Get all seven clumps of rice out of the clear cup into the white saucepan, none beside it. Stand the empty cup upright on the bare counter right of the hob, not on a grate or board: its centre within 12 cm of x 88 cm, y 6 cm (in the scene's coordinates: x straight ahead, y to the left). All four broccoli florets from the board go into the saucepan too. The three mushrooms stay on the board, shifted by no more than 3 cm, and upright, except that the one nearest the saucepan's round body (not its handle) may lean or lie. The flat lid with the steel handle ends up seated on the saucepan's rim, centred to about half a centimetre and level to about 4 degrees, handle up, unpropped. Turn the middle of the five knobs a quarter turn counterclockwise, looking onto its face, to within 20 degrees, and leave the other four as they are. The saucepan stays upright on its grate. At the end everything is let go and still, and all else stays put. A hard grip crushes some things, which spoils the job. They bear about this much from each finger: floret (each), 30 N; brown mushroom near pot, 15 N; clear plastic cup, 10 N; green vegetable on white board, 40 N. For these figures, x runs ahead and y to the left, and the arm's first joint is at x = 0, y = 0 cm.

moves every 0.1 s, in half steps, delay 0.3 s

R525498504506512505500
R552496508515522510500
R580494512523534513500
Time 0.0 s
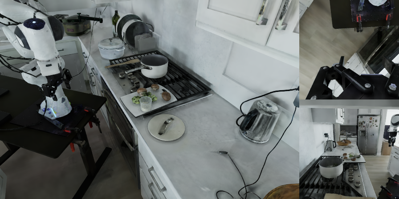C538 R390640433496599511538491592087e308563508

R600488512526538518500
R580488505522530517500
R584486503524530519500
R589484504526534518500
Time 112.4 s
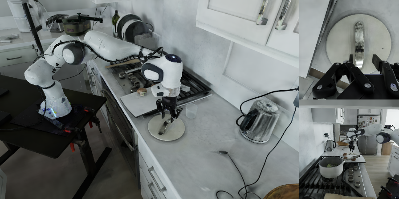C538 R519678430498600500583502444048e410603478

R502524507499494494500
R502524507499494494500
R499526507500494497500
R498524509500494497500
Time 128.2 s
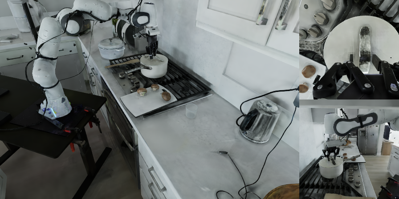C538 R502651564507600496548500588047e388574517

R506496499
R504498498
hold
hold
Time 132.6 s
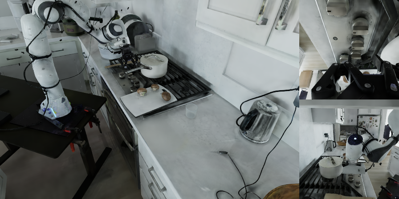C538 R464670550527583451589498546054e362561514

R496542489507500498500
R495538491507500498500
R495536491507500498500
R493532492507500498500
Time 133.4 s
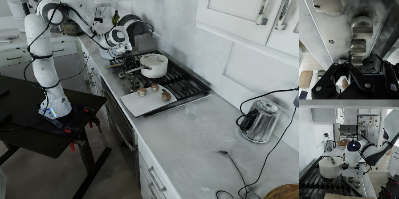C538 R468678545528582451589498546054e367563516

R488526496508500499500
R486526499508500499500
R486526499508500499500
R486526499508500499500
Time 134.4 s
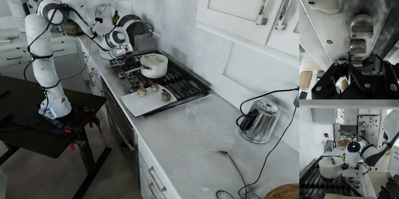C538 R469679544528582451589496545054e367563515

R484526500507500501500
R484526500507500501500
R484526500507498501500
R484514500507498501500
R483502499507500501500
R483496499507500501500
R483492499507498501500
R483492502507498501500
R482492504507498501500
R482494504507498501500
R480496502507498501500
R479496504507498501500
R480496502
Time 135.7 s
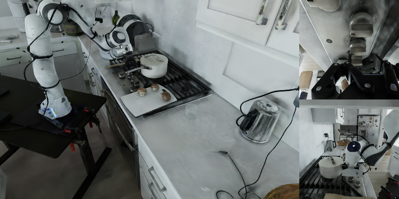C538 R469679543529582451589496545054e367563515

R483496502
R488498503
R493500502
hold
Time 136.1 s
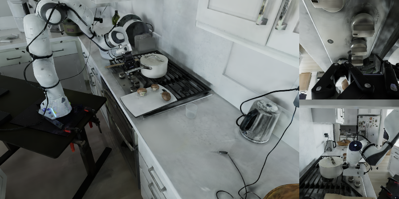C538 R468679544529583453589495546054e365562514

R503504502
R504504501
R503504502
R503504502
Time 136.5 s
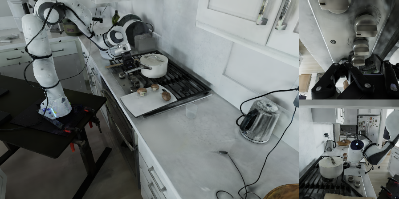C538 R466678544529584454589494546054e364561513

R503504502
R503504502
R503504502
R503504502
R503510502
R505514504
R506516502
R504518501
R506518499
R506516499
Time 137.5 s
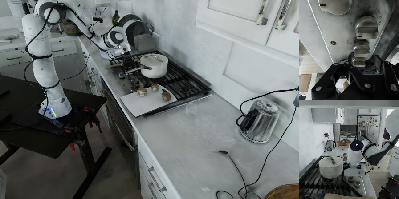C538 R466680544528584454589495546054e365562514

R507512498
R508506499
R508502499
R510498497
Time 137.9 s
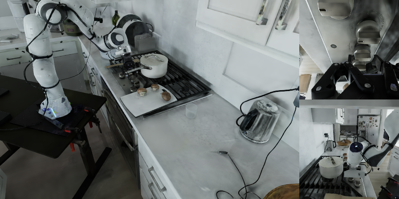C538 R466682544528585454588496546054e366562514

R510498497
R510498497
R510498497
R510498497
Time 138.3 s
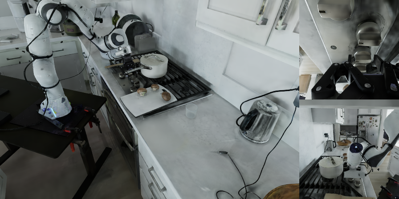C538 R466683544527585454589496546054e366562514

R507498498
R506498499
R503498500
hold
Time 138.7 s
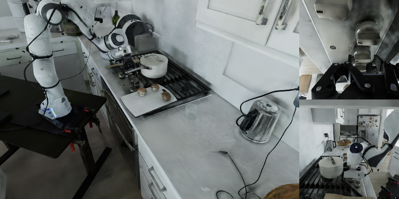C538 R466683544528584454589495545054e366562514

hold
R500500500499500502460
R500500500499500502460
R500500500499500502460
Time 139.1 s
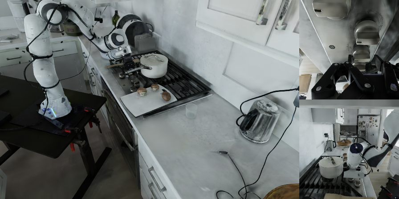C538 R467683544529584454589495546054e366562515

R500500500500500500460
R503498502500500500463
R503498502500500500463
R503498502500500500463
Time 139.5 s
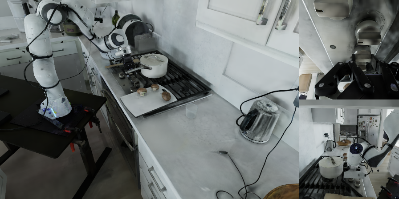C538 R466683544528584453589495545038e367562515

R503498502
R503498502
R503498502
R503498502
R505498504501492498490
R505498504503484500490
R505498504503472500490
R505498504503460500490
R505498504506448499490
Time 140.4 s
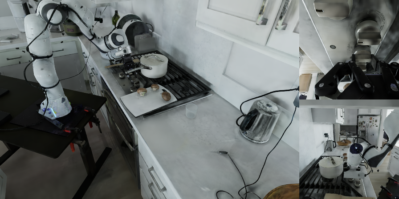C538 R466683544528584453589495546038e366562515

R505498504507442501490
R506498502509440502490
R506498502509438502490
R506496502507438501490
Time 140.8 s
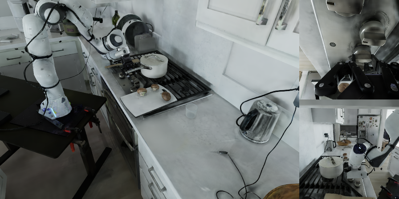C538 R466683544534584457581497558037e364561513

R506496502507438501490
R506496502507440501490
R506496502506440502490
R506496502506442502490
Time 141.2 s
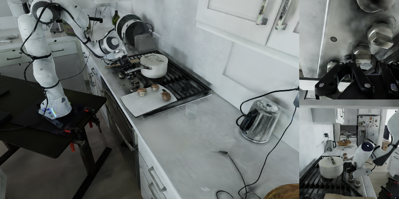C538 R466683544544585471559497581037e359559509

R506496502506442502490
R506496502506444502490
R506496502506444502490
R506494502506444502490
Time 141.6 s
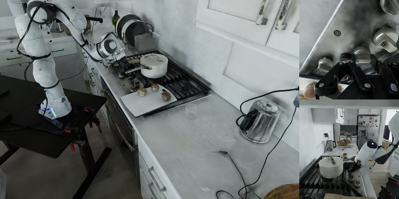C538 R466683544547587484537497593037e357559506

R506494502506446502490
R506494502506448502490
R508494503507454501490
R507494501506464499490
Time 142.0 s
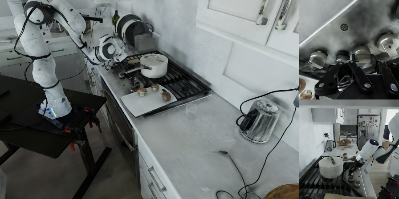C538 R466683544548588498509498600037e357558504

R509492502504468498490
R507494501505472497490
R507492501505474497490
R507494501504476495490
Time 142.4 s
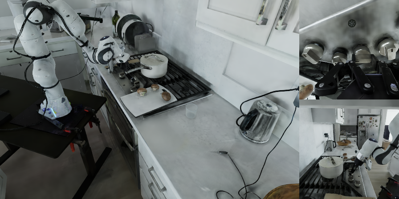C538 R466683545544589509486497599038e357558504

R507494501504468495490
R507494501502462497490
R507494501501460498490
R507494501502460501490
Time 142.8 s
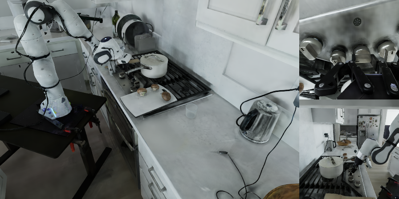C538 R466683545541590517471495596038e356558505

R507494501502474501490
R507494501503486502490
R507494501504496501514
R507494501504500501511
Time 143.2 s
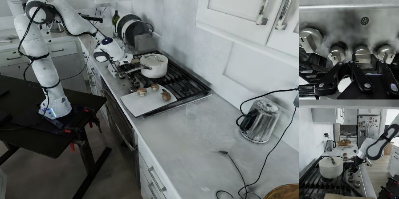C538 R466683545538589524453496588038e356558506

R507494501504502501511
R503496500503502502506
R490506500
R484510500
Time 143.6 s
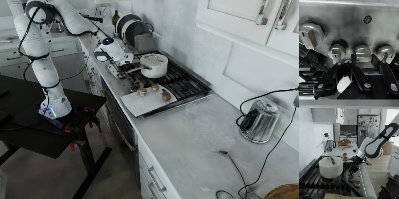C538 R467682545538589526449497586046e357558506

R486508499
R488506499
R488502499
R491502498
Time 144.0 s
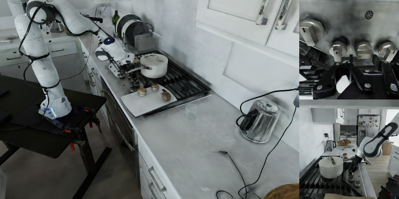C538 R468682545537589526450495587049e357558506

R491500498
R493500499
R496498499
R497496500
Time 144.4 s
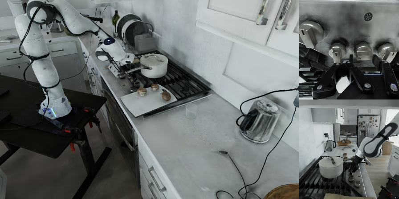C538 R468683545536589526450495586049e357558506

R497494500
R497494500
R498494499
R498494499
R500496497
hold
